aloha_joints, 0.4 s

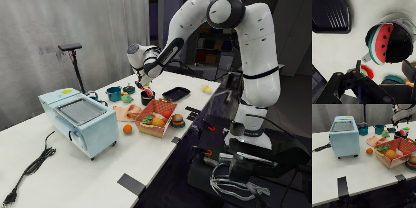R joints -6 22 -1 -111 -46 132 56, 630 -175 162, 8 -55 -83, 51 74 -44, 75. Camera 163 689 598, 36 -78 -52, -91 -42 0
[-0.105, 0.391, -0.010, -1.933, -0.808, 2.311, 0.973, 0.85]

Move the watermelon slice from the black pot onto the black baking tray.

[-0.121, 0.496, -0.038, -1.889, -0.843, 2.371, 1.006, 0.85]
